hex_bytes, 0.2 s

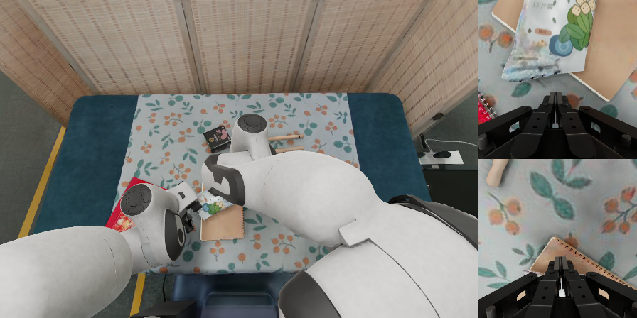R -11 818 284, -11 99 -9, 62 0 -78, 1. L -180 824 155, 12 99 7, 62 -2 -79, 1. Camera 878, -1 91 41, 100 1 0

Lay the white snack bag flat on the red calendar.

7FB803838800800800FFB80C7FB839800800800FF6
